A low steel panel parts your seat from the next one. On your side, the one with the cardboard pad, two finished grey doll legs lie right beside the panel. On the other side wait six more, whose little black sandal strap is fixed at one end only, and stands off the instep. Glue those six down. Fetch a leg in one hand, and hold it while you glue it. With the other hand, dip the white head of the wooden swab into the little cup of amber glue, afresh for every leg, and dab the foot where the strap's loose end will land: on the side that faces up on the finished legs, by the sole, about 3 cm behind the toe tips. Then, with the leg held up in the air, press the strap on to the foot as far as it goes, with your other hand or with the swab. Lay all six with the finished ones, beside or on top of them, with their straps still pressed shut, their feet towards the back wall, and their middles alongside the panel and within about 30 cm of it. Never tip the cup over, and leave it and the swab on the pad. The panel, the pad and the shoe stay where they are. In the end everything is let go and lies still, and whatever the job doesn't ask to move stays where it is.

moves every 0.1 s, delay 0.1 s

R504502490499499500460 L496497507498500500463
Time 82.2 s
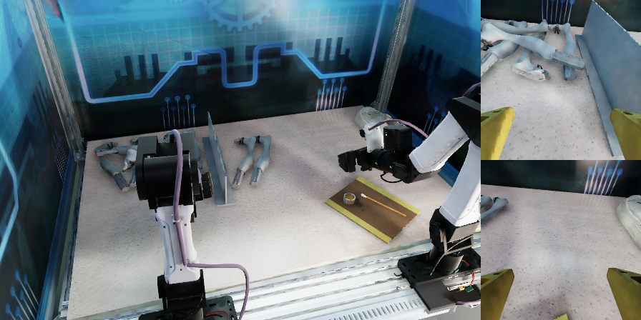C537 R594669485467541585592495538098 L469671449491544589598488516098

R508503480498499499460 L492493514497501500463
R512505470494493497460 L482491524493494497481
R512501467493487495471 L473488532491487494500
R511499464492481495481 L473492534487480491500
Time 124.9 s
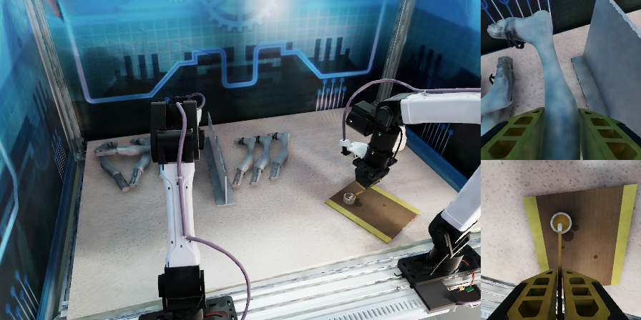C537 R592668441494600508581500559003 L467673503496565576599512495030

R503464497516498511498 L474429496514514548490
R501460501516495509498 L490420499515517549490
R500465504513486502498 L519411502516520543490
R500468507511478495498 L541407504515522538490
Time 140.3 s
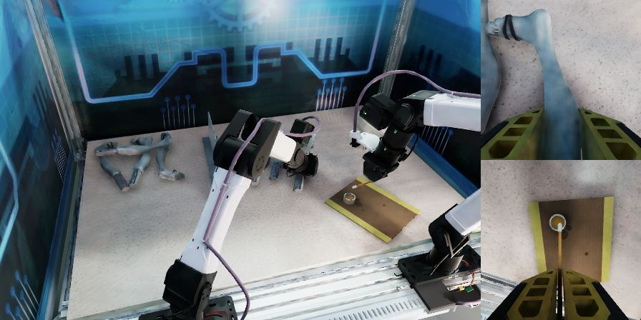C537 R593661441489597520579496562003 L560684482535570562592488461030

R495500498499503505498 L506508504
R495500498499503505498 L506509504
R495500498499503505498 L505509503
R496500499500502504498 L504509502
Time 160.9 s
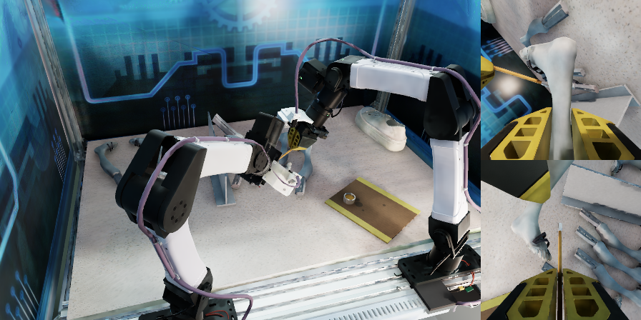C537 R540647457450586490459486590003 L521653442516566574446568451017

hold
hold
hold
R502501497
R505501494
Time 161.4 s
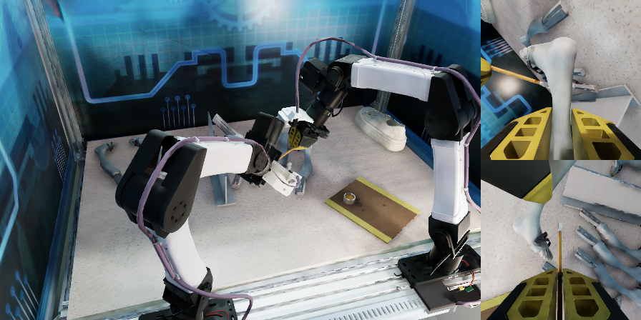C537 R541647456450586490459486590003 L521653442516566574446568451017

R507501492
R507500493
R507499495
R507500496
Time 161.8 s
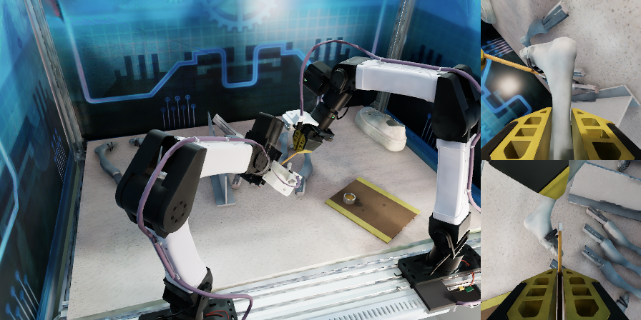C537 R544647453451587489459488590003 L521653442517566573446569451017

R507501497
R508501497
R509501497
R511501496 L498500501
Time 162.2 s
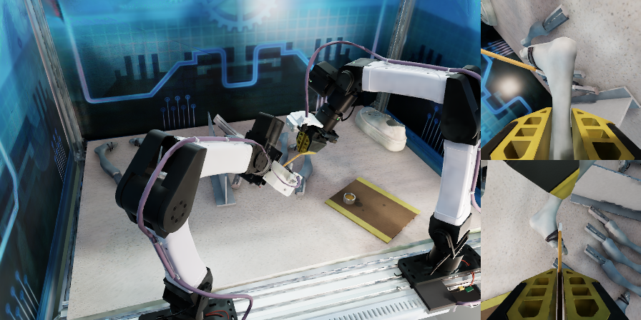C537 R546647451450586491459486590003 L521653441518566573446569451017

R513499495 L497499501
R515497494 L496500501
R517495492 L496499501
R518494490497498498498 L496500501
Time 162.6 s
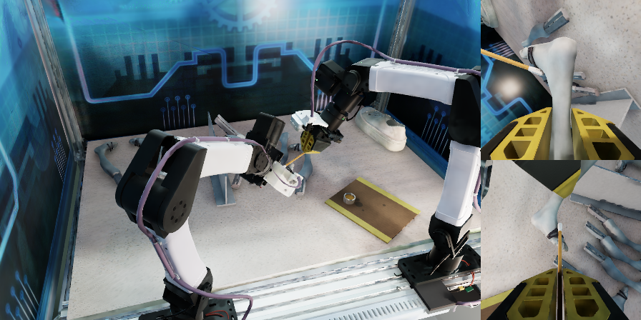C537 R548645450449585493460484590003 L522653441519566573446569451017

R519491492497498498498 L496499501
R518488495 L498500501
R511490498
R505491500
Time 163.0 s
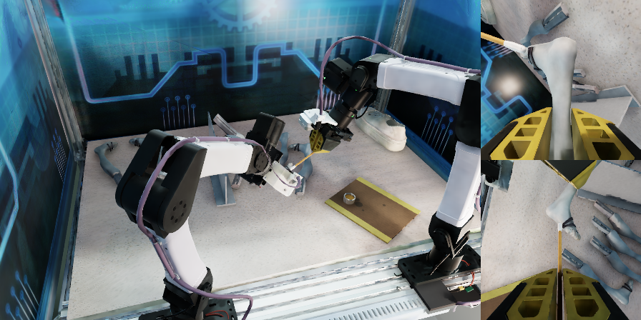C537 R554643447452587490459487590003 L521653441517566573446568451017

R499491502501498503498
R498491503502498503498
R497491504502499504498
R497491504502499504498
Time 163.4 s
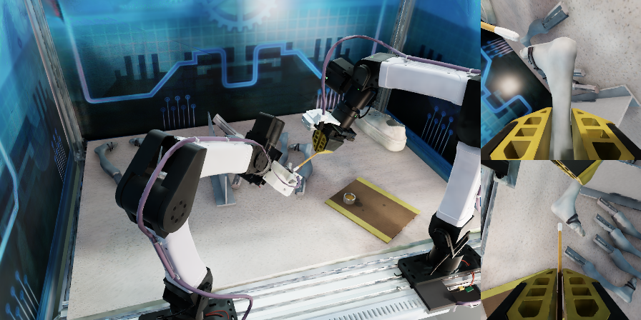C537 R555643447452587489459488590003 L521653442516566574446568451017

R497492504501499503498
R497494504501499503498
R498497502
hold
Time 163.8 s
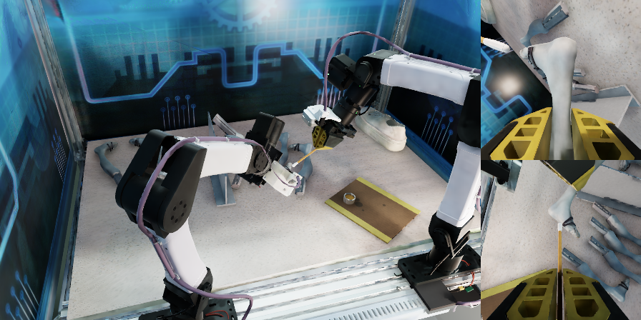C537 R555640448450586491458486590003 L521653442516566574446568451017

hold
R500502500
R500502500
R500502500
R500502501
R500502500
R500502500
R500502500
hold
R508493499
R516485497500501500498
R522487499500511497498 L500501510499498498490
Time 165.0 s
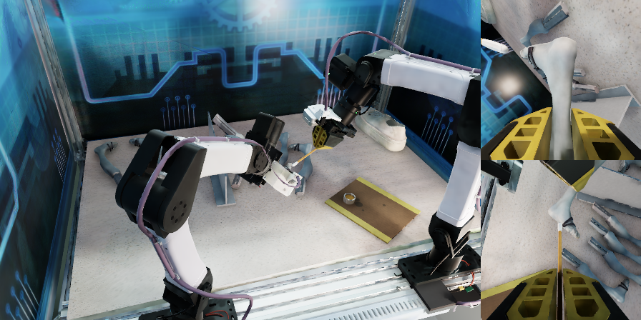C537 R555640448450586490458486590003 L521653442516566574446569451017

R525489499500520495498 L499501520499497496490
R527495498498530494498 L499504522495489495490
R532505498495539492498 L501505520491483493490
R538515499494545490498 L507502518489476489490
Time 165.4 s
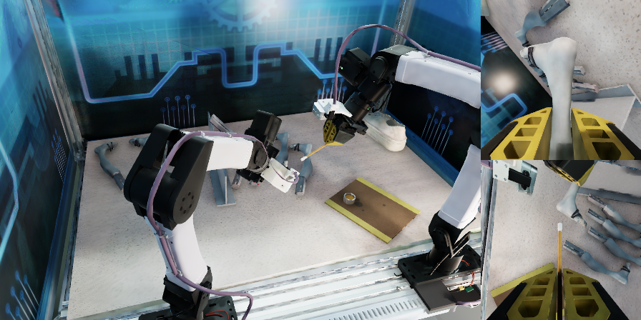C537 R562636446450586497473488596003 L520655447514567573451568446017

R540517501495548490498 L506505515487470488490
R544521501496550491498 L506509515486465487490
R546523502497551491498 L506511515486461486490
R544526503498551492498 L510510517488459484490
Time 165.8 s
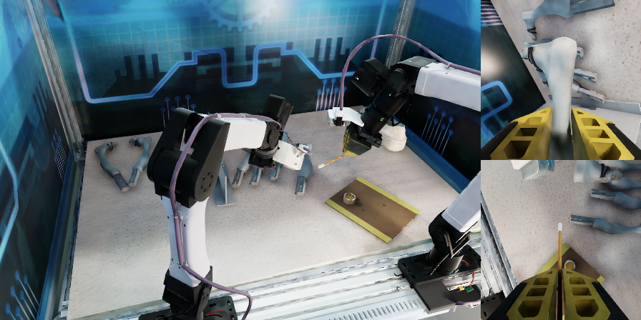C537 R574642442459591508514498599003 L524653456506571570478570432017

R541527505499551493498 L512509519490458483490
R533527506500548495498 L515509522493458482490
R528526507500546496498 L517510523495458482490
R522525508501541496498 L518514522497458481490
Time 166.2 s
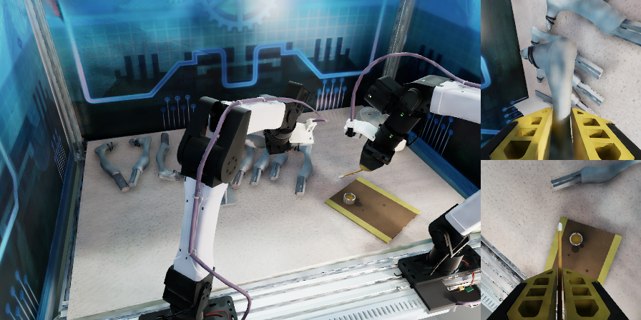C537 R586651439472594516554502584003 L532652468496574567520567428017

R518524508501536496498 L518517520498458481490
R513522508498526494498 L515522515498458481490
R509521507496516493498 L512524513499459481490
R505515508498509493498 L508528508500459481490
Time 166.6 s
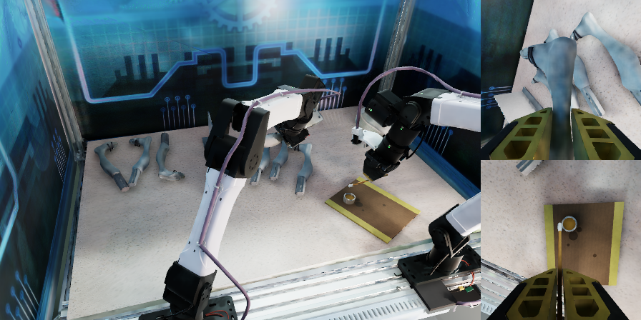C537 R591658438480596518577504564003 L541653480490574567560558445017

R505512508499506494498 L506530504501459481490
R504506508502504495498 L504533501502459482490
R505504508503504496498 L504534500502460482490
R504504507503503496498 L501539498502463485490
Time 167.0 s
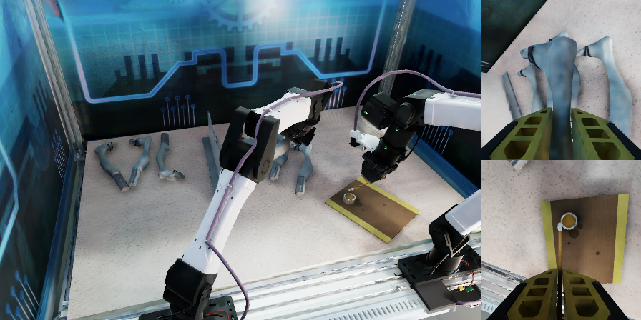C537 R591660438483597515579505561003 L545659487484574565588541475017

R505504508503503496498 L499543496501466487490
R504504507502503496498 L491548493497474496490
R503504505502502497498 L485550491494482503490
R502502503 L487542489493489506490
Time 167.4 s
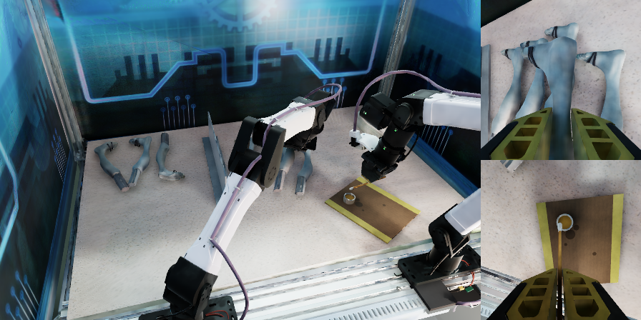C537 R591661440485598516580502560003 L547670490478576561597526503017

R502501501 L490533487494494507490
L493521487496496507490
R501501498 L492515488496497507490
L491515489496497508490
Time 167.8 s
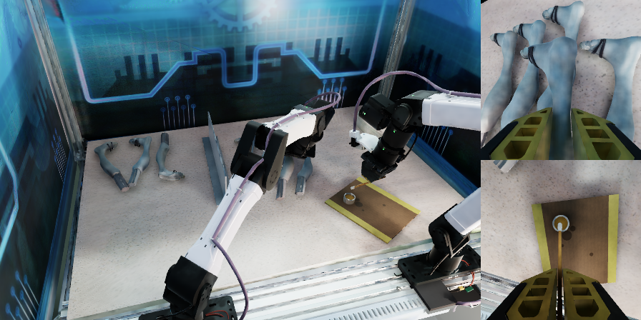C537 R592661440487598518581500559003 L546676490476577558596525507017

L492513490497497508490
L493513489497497508490
L492513490497497508490
L492514490496498507490
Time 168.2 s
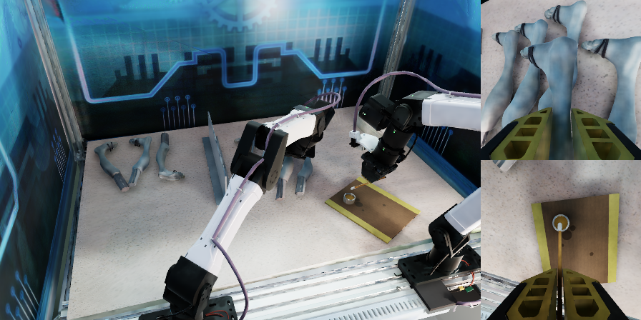C537 R592662440487598518581500559003 L545676490474577559596526508017

L495513490496499506490
L498508492497500504490
L499504494498500502490
L500502497
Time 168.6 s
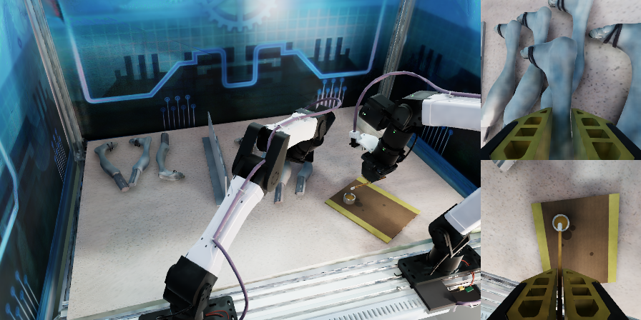C537 R592662440487598518581500559003 L544679488469577556595531509017

L499501499
hold
hold
hold
